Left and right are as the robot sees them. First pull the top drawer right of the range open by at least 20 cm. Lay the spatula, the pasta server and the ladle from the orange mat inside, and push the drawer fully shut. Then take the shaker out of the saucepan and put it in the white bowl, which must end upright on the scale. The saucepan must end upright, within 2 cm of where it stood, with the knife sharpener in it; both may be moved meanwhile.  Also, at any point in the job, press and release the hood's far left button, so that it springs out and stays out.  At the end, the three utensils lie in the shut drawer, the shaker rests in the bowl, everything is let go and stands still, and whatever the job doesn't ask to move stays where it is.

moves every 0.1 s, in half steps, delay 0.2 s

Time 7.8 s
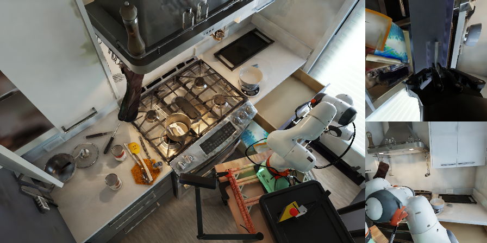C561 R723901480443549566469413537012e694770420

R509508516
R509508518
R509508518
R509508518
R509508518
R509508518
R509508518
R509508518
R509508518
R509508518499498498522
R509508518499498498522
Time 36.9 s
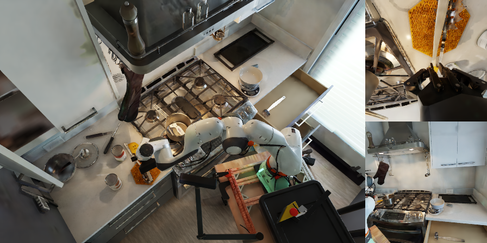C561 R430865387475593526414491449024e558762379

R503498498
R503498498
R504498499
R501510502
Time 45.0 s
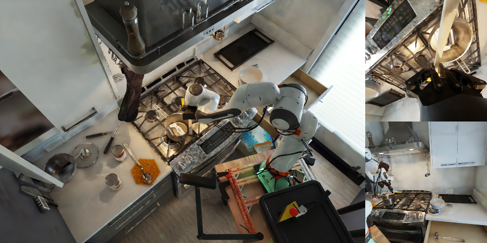C561 R505828449492597523401494488017e607713386

R673490596492526506490
R672490591492526509490
R674492587493528508490
R675492584493528508490
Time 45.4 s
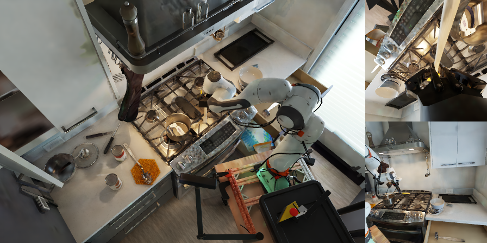C561 R536828468497598519400496506017e616710385

R677494580495526506490
R676494576498526507490
R680496571502526506490
R680496568505524506490
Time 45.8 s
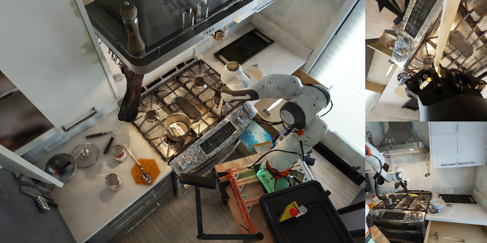C561 R561829481500599516402496521017e622709385

R682498564508524507490
R684498563508524507490
R686500559509524506490
R687500558509524506490
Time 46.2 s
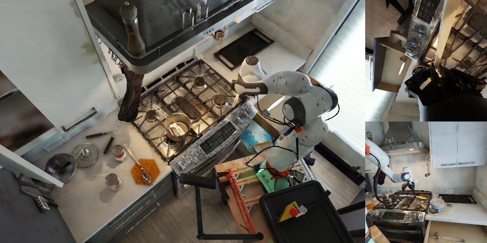C561 R591830492503599516407497536017e627709386

R688504555511524504490
R688508555510524503490
R689514556510524503490
R690516561510524503490
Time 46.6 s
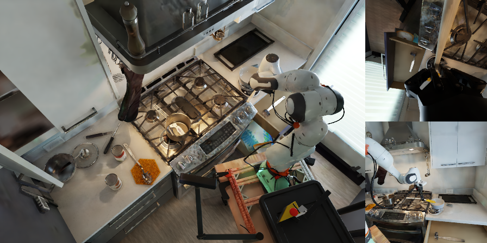C561 R625831500506598517414496551017e632709387

R692518567510524503490
R695522572510526500490
R694544573510528500490
R692566574510530497490
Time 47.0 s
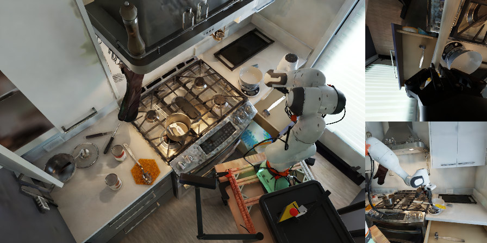C561 R651834504508598518421495561017e635710391

R672606571512524496490
R657636568513518490490
R621672559513508488490
R594694552513502488490
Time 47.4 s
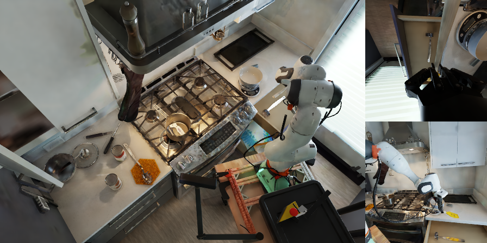C561 R679841510511597520432493573017e638715404

R561708545513500488490
R543712538513500488490
R532710533513500488490
R528710531513498488490
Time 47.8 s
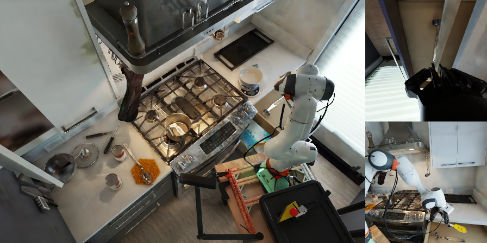C561 R694872513517596523435493576017e644732426

R530694530513498488490
R533680531513500488490
R533638531514500489490
R531600532513500490490
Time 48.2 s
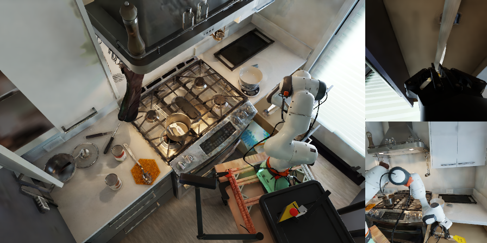C561 R694903513520594526435493576017e650754440

R527568530510500493490
R526546528508500494490
R525524527508500494490
R523510521506500495490
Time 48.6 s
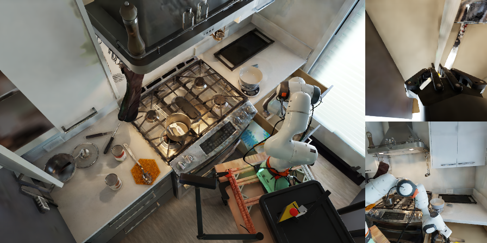C561 R695919514522593528435493575017e653770445

R522500516506500495490
R520498513506502495490
R520496510505500496490
R519496508505500496490
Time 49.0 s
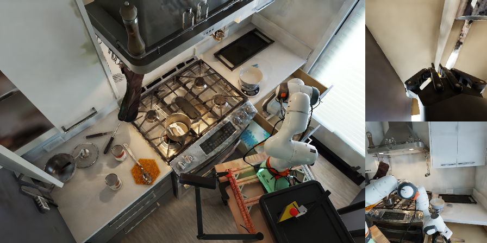C561 R696922516523593530435492575017e654774446

R516498508
R511500504
R505500504
hold
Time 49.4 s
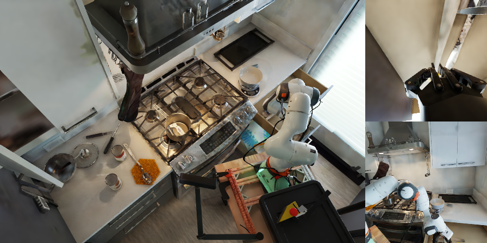C561 R698922517524592531435491575017e655774446

hold
hold
hold
hold
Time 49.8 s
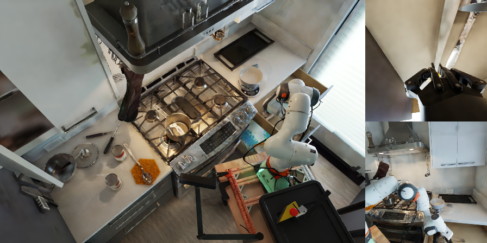C561 R698922517524592532435491575017e655775446

hold
R500500497499500498528
R500500497499500498528
R500500497499500498527
R499500498500500500518
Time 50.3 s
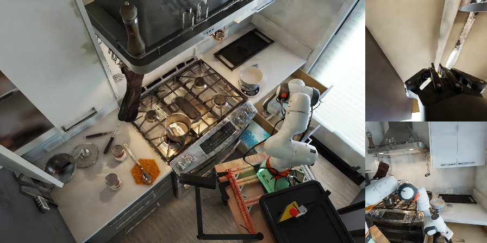C561 R698922517524592532434491575017e655775446

R499500498500500500509
hold
hold
hold
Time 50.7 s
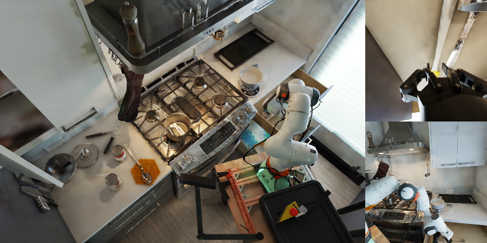C561 R698922517524592532435491575044e655774446

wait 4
R496434498494498505500
R493368500490498510500
R488306497485496516500
R480264490478494521500
R458248474473492525500
R439250458472492526500
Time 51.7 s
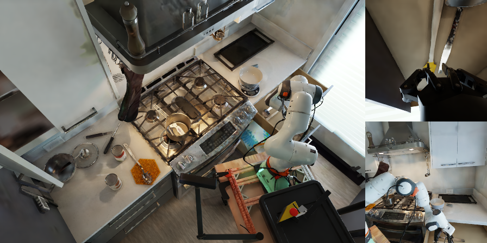C561 R699909521522593531434490575044e654764443

R405272443472488523500
R381292434474486519500
R351326427478482507500
R331352424482478499500
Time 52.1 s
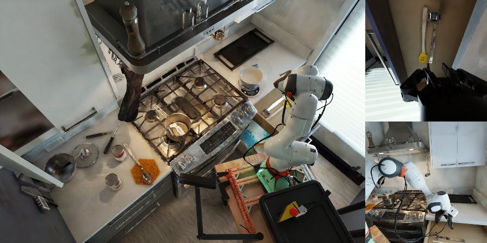C561 R692873522509597522432490572044e648737429

R312386418484476495500
R302408415486474491500
R302426415487476490500
R306434417487478490500
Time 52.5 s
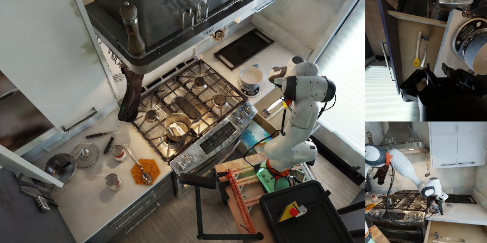C561 R665852516506598517422494563044e637721414

R312438421490478490500
R315438426490478490500
R317440424490478487500
R320442425492478486500
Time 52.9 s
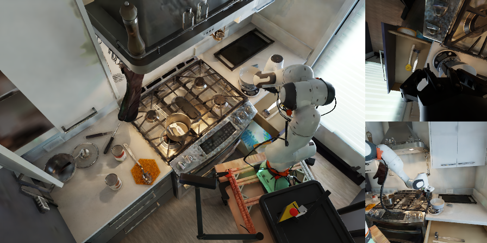C561 R636845509508599514415499552044e630714403

R323444422492478486500
R326446420494478485500
R331448416494478485500
R334450417495478484500
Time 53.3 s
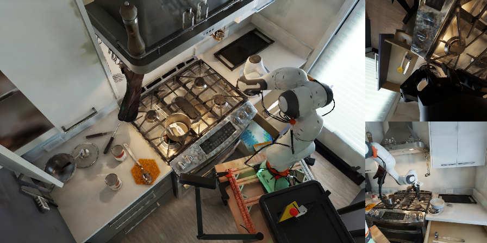C561 R604839499509599511408504539044e625711395

R335452416496476485500
R338454416499476488500
R340458412502472496500
R340462409506470501500
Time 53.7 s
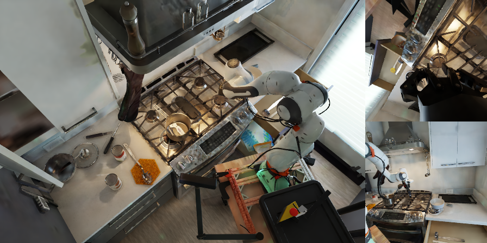C561 R570833483511599510403509523044e620710389

R344466401508470504500
R342468395508468507500
R340472389510468510500
R339476388510468513500
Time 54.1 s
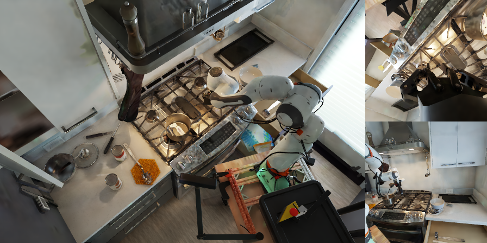C561 R542830466507599513400506504044e616710386

R341482384510468513500
R342486381510468513500
R340492382510468513500
R337496382510468513500
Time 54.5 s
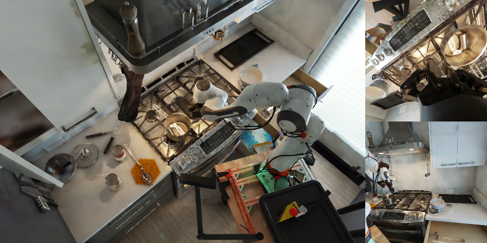C561 R520828448498599516401500487044e613710383

R335500381508468514500
R331500384508468514500
R329502383509468516500
R326504383509468516500
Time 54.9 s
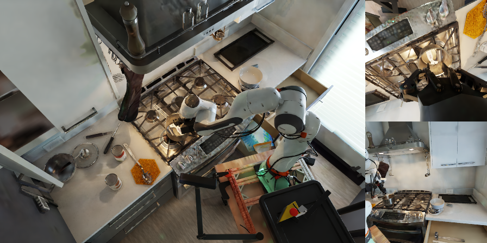C561 R494826423486597518407493465044e606713382

R325520381508470514500
R326536380507474512500
R331564384504484509500
R334586387502494506500
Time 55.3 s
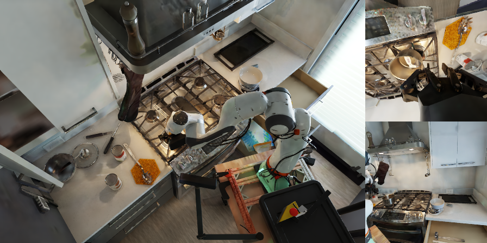C561 R471827401476595518416488447044e595718383

R340610395
R346626403504506502500
R363644443507508500500
R379656478507508500500
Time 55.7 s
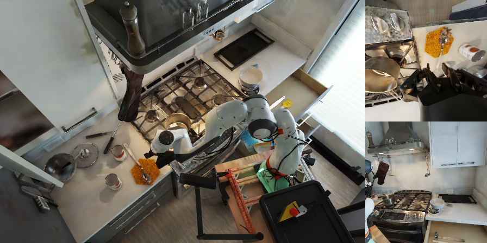C561 R450839378471595514421484441044e578732383

R411612514507510500500
R438564534507510500500
R458518541508510501500
R471488539511508502500
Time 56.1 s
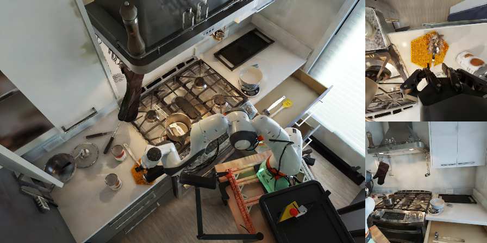C561 R437861367472595513421485441044e563750379

R483480535510506500500
R490484530512506499500
R495492524509506498500
R499500516504504499500
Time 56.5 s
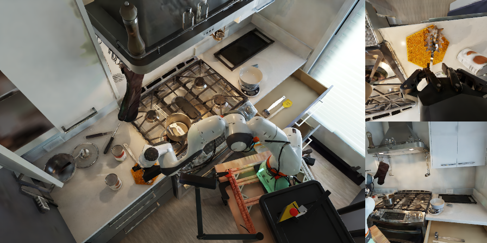C561 R433862370471595515420484442044e560755379

R503506508
R502506503
R501506502
hold
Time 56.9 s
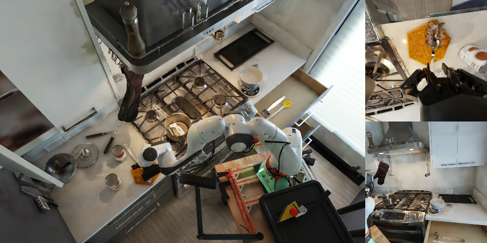C561 R433861372472594518419486443044e560755379

hold
hold
hold
R494520502
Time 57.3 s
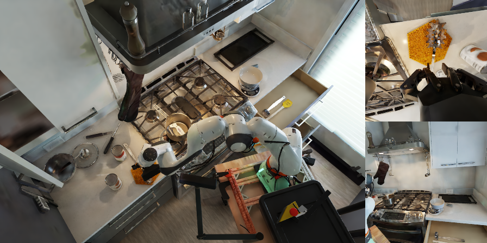C561 R433861373472594518419487443044e560756379

R489544506500502500500
R486554508
R482556509
R479548506
R476540505
R475536503
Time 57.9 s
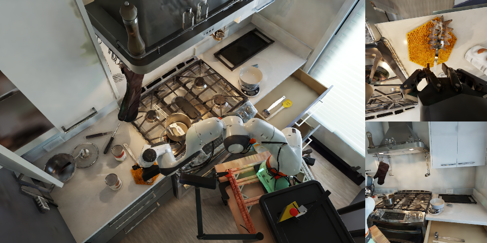C561 R433868374473595519418488444044e558760379

R475536503
R475538503
R476538505
R480528503
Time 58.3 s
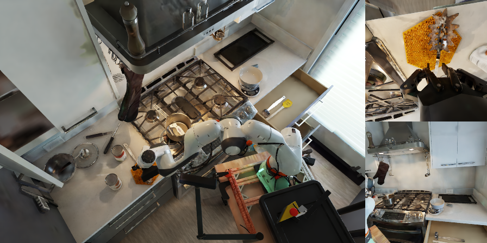C561 R431874375474595519417488445044e556766379

R481516502
R484506499499496506460
R486500498499496506460
R489498498500496503460
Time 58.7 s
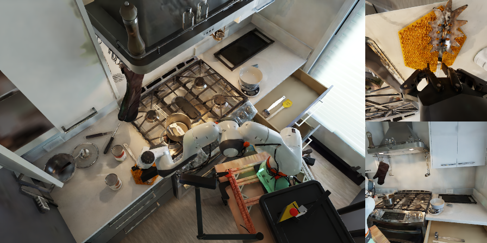C561 R430878376474595519417488446043e555770378

R490498497500496503469
R493500498500496503479
R496502498500496503489
R499502498498498501490
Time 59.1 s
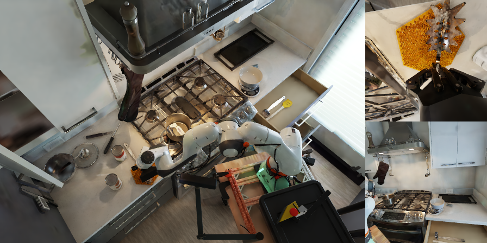C561 R429878376473594519417487445011e555771378

R500502500500498500490
hold
hold
hold
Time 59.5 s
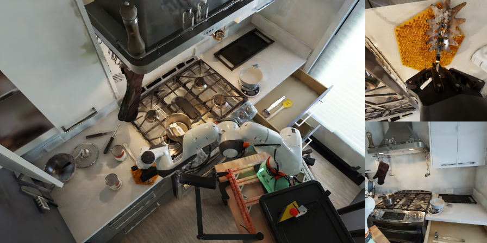C561 R428878376471594519418486444011e555771378

hold
R507476500
R511452502
R516414501
R523380501
R537340500
R553314501498502494490
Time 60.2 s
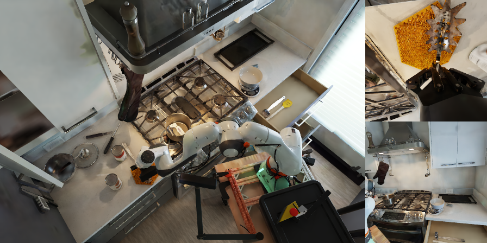C561 R426874376470593519419485443011e556768378

R575302514498502491490
R593302525497502490490
R619320549499500488490
R636338569499500488490
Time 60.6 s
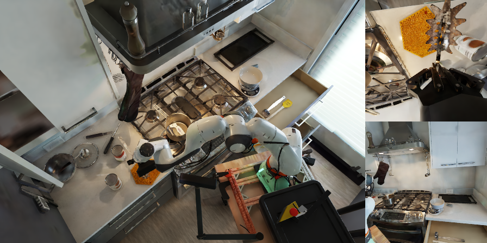C561 R426849377467593518419483444011e561754379

R621394555502500489490
R597442530502500489490
R573480501500500490490
R552498483498498491490
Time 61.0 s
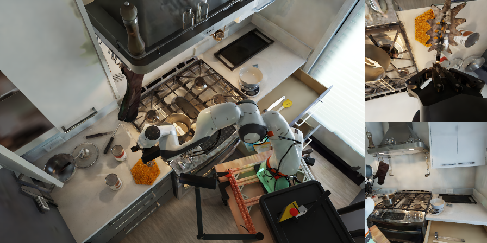C561 R435828386468593518419483444011e571738383

R538498481497498492490
R532492486498500494490
R525486494
R520484500
